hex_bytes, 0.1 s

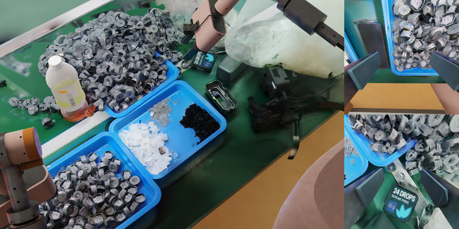R 45 911 836, -51 86 -3, -8 -2 100, 58. L -309 866 295, -1 100 -1, 80 2 59, 78. Camera 988, 0 84 55, 100 0 0

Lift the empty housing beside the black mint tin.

7B17EE86B8047FB7EC847800800800800800800024
